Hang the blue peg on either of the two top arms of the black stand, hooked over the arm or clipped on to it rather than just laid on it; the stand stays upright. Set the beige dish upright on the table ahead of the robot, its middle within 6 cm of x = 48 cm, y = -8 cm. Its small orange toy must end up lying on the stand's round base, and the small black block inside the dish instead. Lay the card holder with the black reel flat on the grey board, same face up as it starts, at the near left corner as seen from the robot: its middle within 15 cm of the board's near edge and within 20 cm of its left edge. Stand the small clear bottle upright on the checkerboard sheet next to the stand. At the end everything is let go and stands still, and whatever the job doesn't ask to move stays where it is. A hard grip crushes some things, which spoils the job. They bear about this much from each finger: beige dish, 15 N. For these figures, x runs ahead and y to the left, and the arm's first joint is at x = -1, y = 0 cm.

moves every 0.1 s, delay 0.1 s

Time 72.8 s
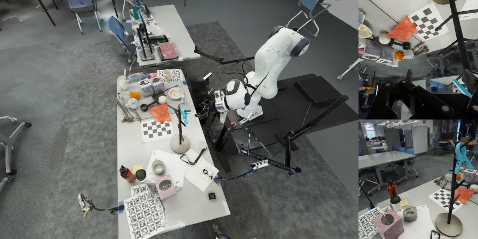C556 R526727418430566527463499407087e652635472

R500522531496506496500
R500523531496506496500
R499525532496506495500
R498530537496508494500
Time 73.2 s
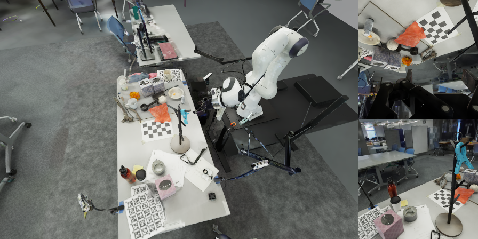C556 R525732428434570529457498410087e652635473

R498525529497506495500
R498526529497506495500
R497527531497506495500
R497531536496507494500
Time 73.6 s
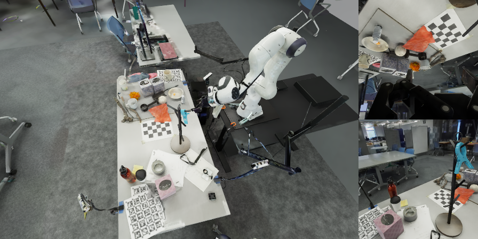C556 R524739438440573532451498413087e649635473

R498525528497505495500
R498526529497505495478
R498527530496506495478
R497531536496507494481
